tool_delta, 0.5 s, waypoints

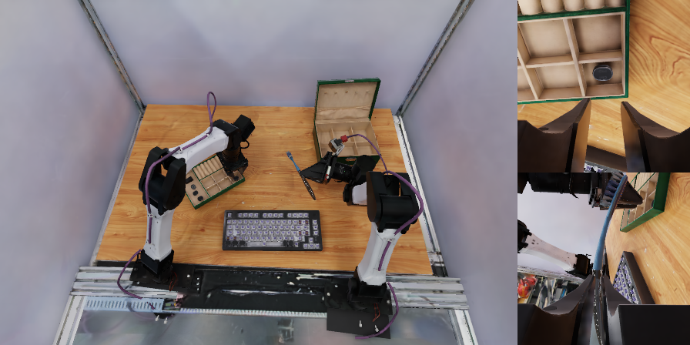R 130 820 487, -94 -2 33, 8 96 28, 9. L -106 894 533, -10 97 20, 87 -1 49, 29. Camera 954, -2 86 51, 100 3 0

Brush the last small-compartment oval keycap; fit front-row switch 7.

R502500499500501500491 L509497508505502494499
